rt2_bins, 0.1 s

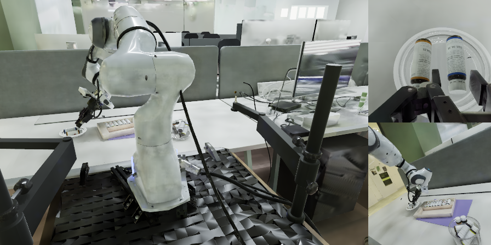R 644 291 45, -19 70 -69, 97 26 -1, 32. Camera -618 106 525, 88 -29 -38, -31 -95 0

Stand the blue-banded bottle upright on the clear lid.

0 128 129 127 128 128 128 155
